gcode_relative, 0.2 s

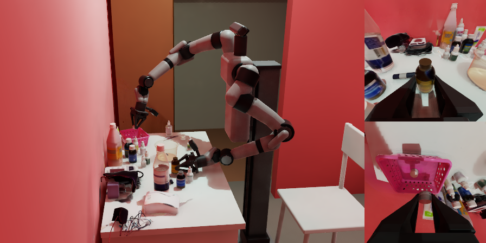R 493 -183 111, 28 14 -95, -43 90 0, 27. L 300 177 42, 99 5 -15, 5 -100 1, 37. Camera 425 1803 857, -9 -94 -34, -100 9 0

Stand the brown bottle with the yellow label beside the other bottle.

T1 G91 G1 X0.0 Y0.0 Z0.0 A0.0 B0.0 C0.0 S15.8
T2 G91 G1 X0.1 Y1.8 Z-3.7 A0.3 B0.2 C0.7 S21.5
